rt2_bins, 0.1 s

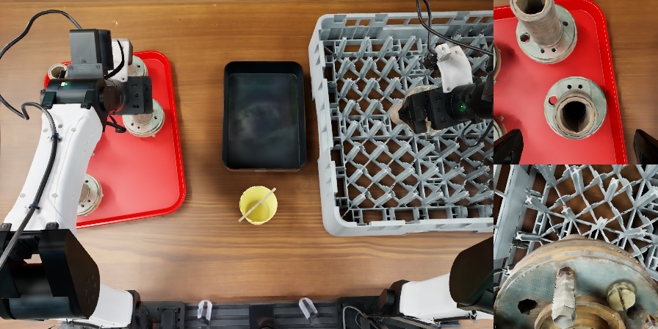R 366 -311 207, 35 21 -91, 31 -95 -10, 93. L 422 250 176, 48 -1 -88, -1 -100 1, 76. Camera 42 30 909, 30 -1 -95, -3 -100 0

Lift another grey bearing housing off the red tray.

0 129 119 127 120 130 131 115 128 128 128 128 128 128 50
